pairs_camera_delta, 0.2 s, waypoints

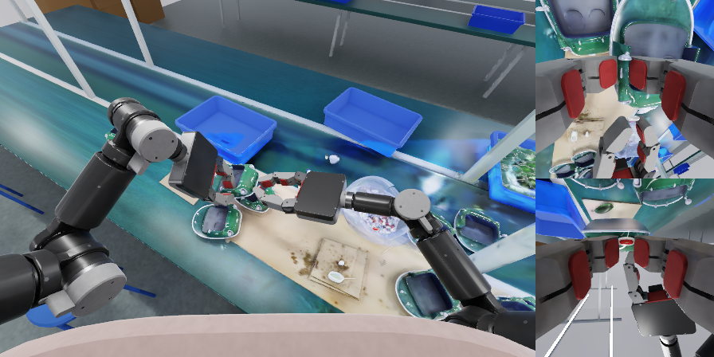R -30 27 745, -87 -11 48, -40 73 -55, 20. L -124 44 768, 29 37 88, 16 -93 34, 14. Base. Camera 808, 1 -61 -79

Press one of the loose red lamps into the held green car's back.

R: position x=-6 y=+0 z=+4 rotation rx=-0.2 ry=+0.0 rz=+0.1 grip=+1 | L: position x=+0 y=+0 z=+0 rotation rx=+0.1 ry=+0.1 rz=+0.1 grip=-1 | base forward=+0 left=+0 turn_left=+0.0
